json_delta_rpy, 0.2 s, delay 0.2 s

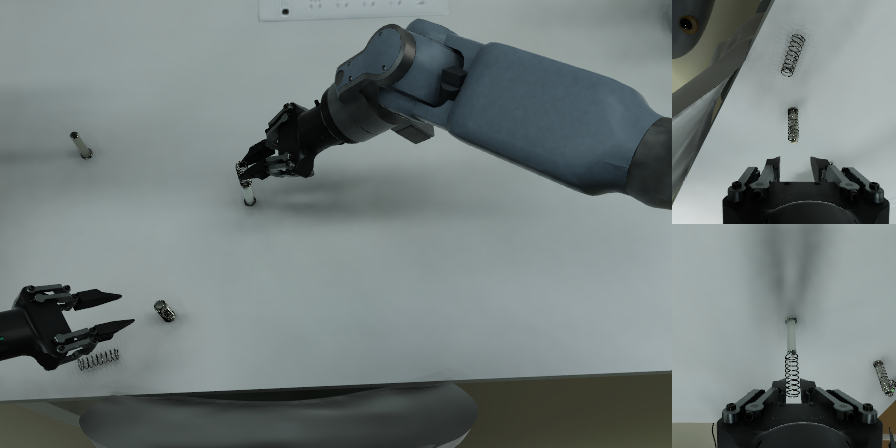R 558 138 102, 0 70 -71, -100 -1 0, 15. L 377 284 111, 35 -61 -71, 87 50 0, 34. Camera 135 40 968, 37 -2 -93, -4 -100 0

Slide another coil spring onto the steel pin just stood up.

{"right": {"position": {"x": -0.2, "y": 0.1, "z": -1.2}, "rotation": {"roll": 0.1, "pitch": 0.1, "yaw": -0.1}, "grip": 0.00}}
